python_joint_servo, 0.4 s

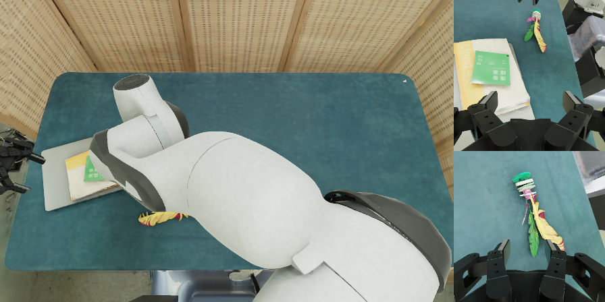R joints 38 30 4 -102 9 114 104, 411 164 119, -34 -5 -94, -87 40 29, 47. L joints 49 29 -7 -101 -19 89 86, 412 511 162, -21 -70 -69, -96 -1 30, 85. Camera 211 0 851, 37 0 -93, 1 -100 1
right.servo_j([0.658, 0.521, 0.072, -1.773, 0.165, 1.991, 1.818])
right.gripper.move(0.047)
left.servo_j([0.858, 0.505, -0.115, -1.767, -0.330, 1.546, 1.508])
left.gripper.move(0.085)

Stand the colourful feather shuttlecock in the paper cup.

right.servo_j([0.668, 0.572, 0.051, -1.716, 0.161, 1.892, 1.951])
left.servo_j([0.879, 0.555, -0.124, -1.698, -0.369, 1.477, 1.536])
